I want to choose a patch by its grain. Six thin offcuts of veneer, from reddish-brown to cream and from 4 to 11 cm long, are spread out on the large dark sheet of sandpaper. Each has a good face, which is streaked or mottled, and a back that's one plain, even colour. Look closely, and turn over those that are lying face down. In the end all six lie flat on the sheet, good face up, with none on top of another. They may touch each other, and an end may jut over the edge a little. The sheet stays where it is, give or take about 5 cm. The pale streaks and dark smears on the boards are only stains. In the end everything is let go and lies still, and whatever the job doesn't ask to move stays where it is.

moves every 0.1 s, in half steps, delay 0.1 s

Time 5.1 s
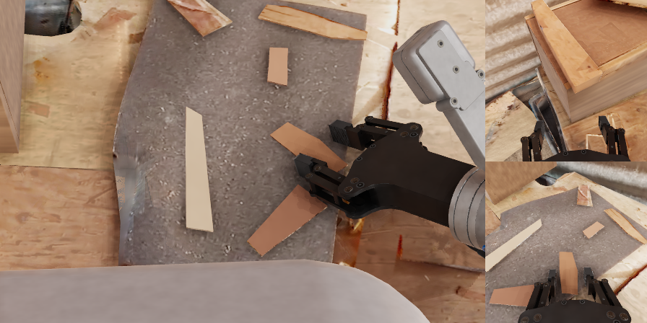C559 R513708380431545556566508575037e603668275 L386666373529559576594499465072e382662254

hold
R500504500500500500495
R500506500500500500495
R500506498500500500494
R500506498500500500494
R500506498498500500494
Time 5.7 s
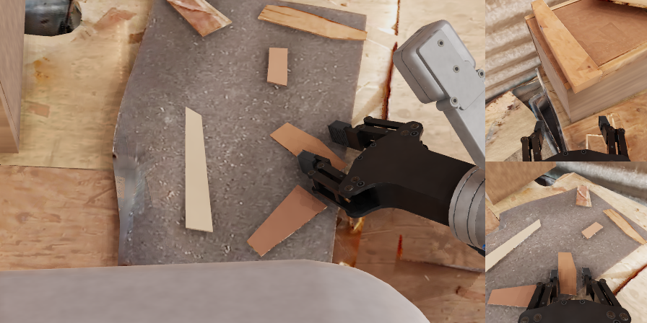C559 R514708380431545557566507575031e603668275 L386666373529559576594499465072e382662254

R500506496498500500494
R500504496498500500494
R500504498498500500494
R500504498500500500494
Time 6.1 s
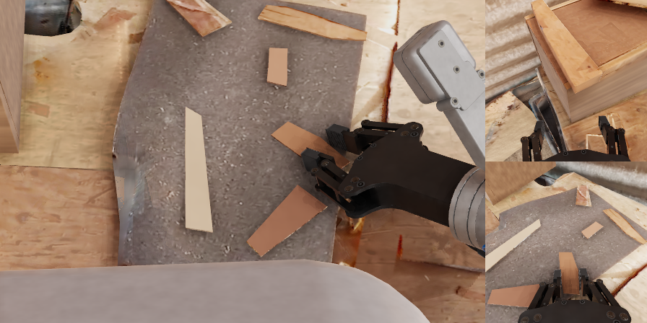C559 R514708380431545557566508574023e603668275 L386666373529559576594499465072e382662254

R500504498500500500494
R500504498500500500495
R500502498500500500495
R500496498500500500507
